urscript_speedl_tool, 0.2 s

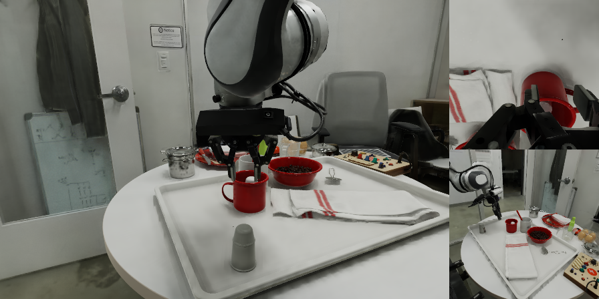R 37 190 505, 6 97 26, -98 1 18, 40. Camera 310, -1 26 97, 100 3 0

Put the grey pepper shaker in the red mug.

speedl(in_tool([0.149, 0.002, -0.012, -0.01, 0.28, 0.01]), a=5)
rq_move(55)
